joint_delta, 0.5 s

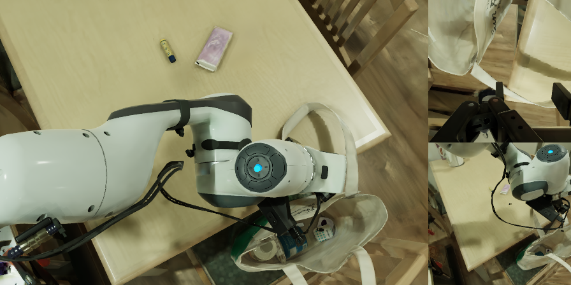R joints -29 48 11 -88 5 164 -34, 776 -264 143, 48 -4 -88, -10 99 -10, 56. Camera 486 -347 1032, 14 25 -96, 88 -47 0

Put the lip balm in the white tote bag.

R534393547338423462386501
